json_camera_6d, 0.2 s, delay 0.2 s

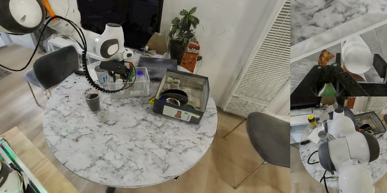R -158 -93 998, -3 71 70, -96 -22 19, 58. Camera 735, 3 -71 -70
{"arm": {"position": [-0.158, -0.093, 0.998], "rotation": [-0.289, 0.664, -0.690, -0.957, -0.223, 0.186], "gripper": 0.058}}

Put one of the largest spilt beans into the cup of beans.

{"arm": {"position": [-0.171, -0.145, 0.954], "rotation": [-0.322, 0.653, -0.685, -0.946, -0.242, 0.214], "gripper": 0.058}}
